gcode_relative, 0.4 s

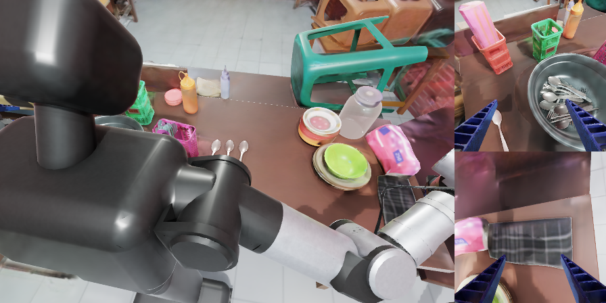R 199 -785 133, 22 -43 -87, -97 2 -26, 81. L 243 426 259, 77 -29 -57, -36 -93 -2, 103. Camera -139 -260 749, 58 10 -81, 17 -99 0

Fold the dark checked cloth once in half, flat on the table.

T1 G91 G1 X-37.3 Y-1.6 Z-38.7 A0.9 B6.2 C-0.6 S40.5
